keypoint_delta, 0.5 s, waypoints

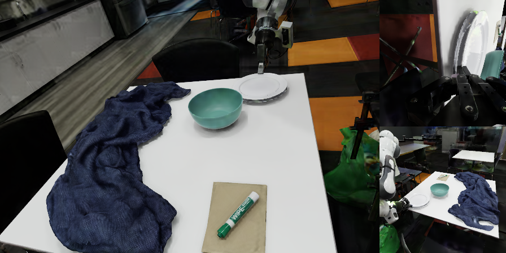R 179 439 863, -31 54 -78, -21 -84 -50, 4. Camera 465, -13 59 80, 98 22 0

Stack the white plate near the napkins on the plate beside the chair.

R500497499499498499501506504
